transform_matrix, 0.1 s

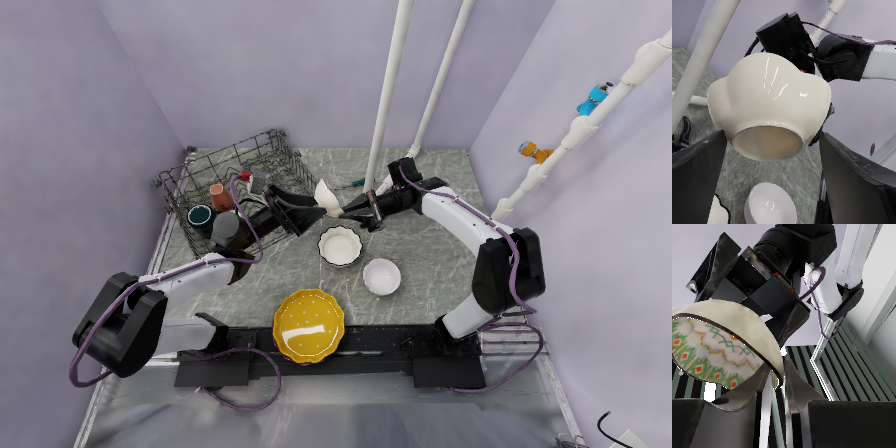R 251 -27 283, -22 95 -21, -93 -27 -23, 8. L 270 37 294, 47 -83 29, -80 -26 54, 70. Camera -123 6 855, 52 -2 -86, -1 -100 2
right matrix: 0.277 -0.934 -0.224 0.251 -0.140 -0.270 0.953 -0.027 -0.951 -0.232 -0.206 0.283; gripper: 0.008
left matrix: 0.372 -0.801 0.470 0.270 0.486 -0.263 -0.833 0.037 0.791 0.538 0.291 0.294; gripper: 0.070

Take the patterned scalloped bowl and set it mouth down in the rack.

right matrix: 0.276 -0.934 -0.225 0.251 -0.139 -0.270 0.953 -0.027 -0.951 -0.232 -0.204 0.283; gripper: 0.000
left matrix: 0.386 -0.792 0.472 0.269 0.479 -0.265 -0.837 0.038 0.788 0.549 0.277 0.288; gripper: 0.069
